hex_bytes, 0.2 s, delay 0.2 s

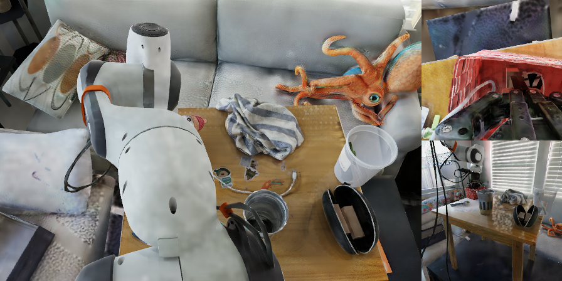R -168 759 478, -17 98 -13, 15 15 98, 3. Camera 800, 1 84 54, 100 -1 0

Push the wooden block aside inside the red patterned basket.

7F87F88047FA7F67F9AD4
